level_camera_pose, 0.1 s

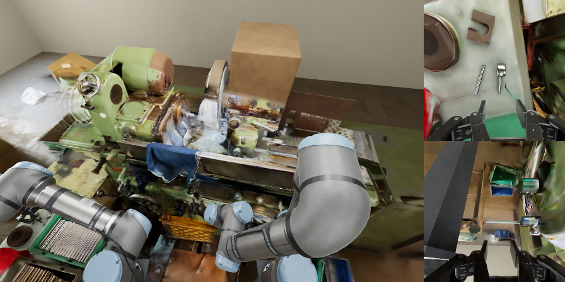R 240 959 273, 77 62 -14, 18 0 98, 40. L -864 1028 404, 20 97 -11, 47 0 88, 51. Camera 1114, 0 74 68, 100 -1 0
R560740318577562486518500598040 L284757351520597489547500588051

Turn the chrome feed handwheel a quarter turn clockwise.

done
